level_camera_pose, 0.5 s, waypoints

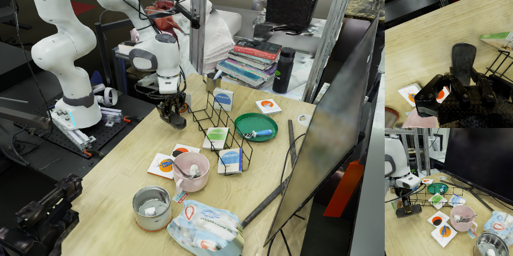R -81 757 964, 2 100 1, 71 -3 70, 46. Camera 832, 0 65 76, 100 0 0
R480689491502600501571497570046

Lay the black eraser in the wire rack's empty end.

R500673499528596509586471541006
